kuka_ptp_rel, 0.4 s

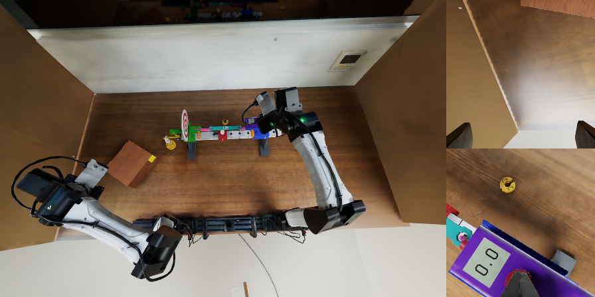R joints 13 90 94 -58 -10 -13, 391 -128 285, 52 30 -80, 51 -86 1, 0. L joints 60 69 81 -69 0 86, 140 496 292, 26 47 -84, -35 -77 -54, 62. Camera 40 22 909, 35 0 -94, -3 -100 -1

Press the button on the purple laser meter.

R: PTP_REL {A1 0.01, A2 2.76, A3 11.36, A4 -9.00, A5 -0.03, A6 0.03}
L: GRIP(63.0)
